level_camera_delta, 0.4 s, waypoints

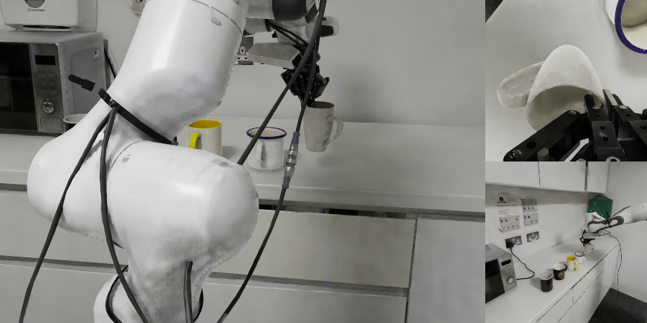R 150 297 1294, 19 97 18, -64 -2 77, 7. Camera 435, 0 31 95, 100 0 0

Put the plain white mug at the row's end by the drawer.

R512548513502502498493
